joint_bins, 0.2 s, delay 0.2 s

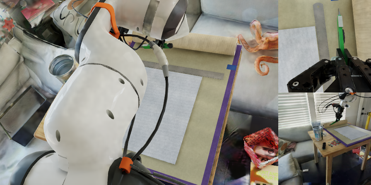R joints 3 23 -13 -84 22 114 94, 720 -33 102, 20 25 -95, 93 -35 10, 8. Camera 151 -179 724, 51 26 -82, 13 -97 -22

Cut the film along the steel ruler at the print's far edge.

142 135 126 146 102 111 140 1
